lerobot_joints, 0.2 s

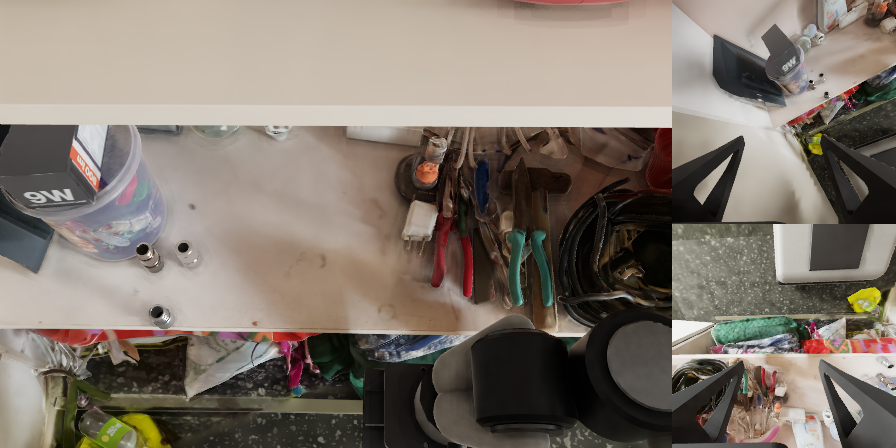R joints -17 82 -16 -141 -20 -49 -87, 304 -200 208, -3 -3 -100, 3 100 -3, 89. L joints -133 108 -126 -141 65 40 10, 281 263 362, 77 3 -63, -33 -84 -44, 89. Camera 250 -113 737, 44 2 -90, 1 -100 -1
{"right_j1.pos": -17.0, "right_j2.pos": 82.4, "right_j3.pos": -15.7, "right_j4.pos": -140.8, "right_j5.pos": -19.6, "right_j6.pos": -48.6, "right_j7.pos": -86.9, "right_grip.pos": 99, "left_j1.pos": -133.2, "left_j2.pos": 107.8, "left_j3.pos": -125.8, "left_j4.pos": -140.6, "left_j5.pos": 65.3, "left_j6.pos": 40.5, "left_j7.pos": 10.4, "left_grip.pos": 99}

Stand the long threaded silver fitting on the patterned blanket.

{"right_j1.pos": -17.0, "right_j2.pos": 82.4, "right_j3.pos": -15.7, "right_j4.pos": -140.8, "right_j5.pos": -19.6, "right_j6.pos": -48.6, "right_j7.pos": -86.9, "right_grip.pos": 100, "left_j1.pos": -128.1, "left_j2.pos": 100.9, "left_j3.pos": -124.3, "left_j4.pos": -136.1, "left_j5.pos": 59.2, "left_j6.pos": 38.8, "left_j7.pos": 6.8, "left_grip.pos": 99}
